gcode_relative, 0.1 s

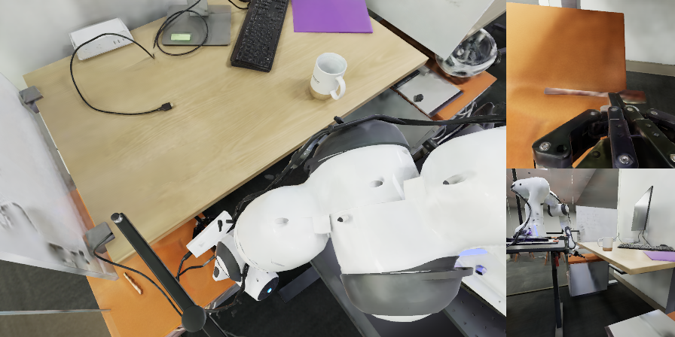R 463 444 -184, 87 16 -47, 19 -98 1, 1. Camera 163 445 676, 37 -26 -89, -56 -83 1

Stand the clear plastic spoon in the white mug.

G91 G1 X5.6 Y-1.0 Z-3.7 A0.1 B-0.7 C0.1 S0.5
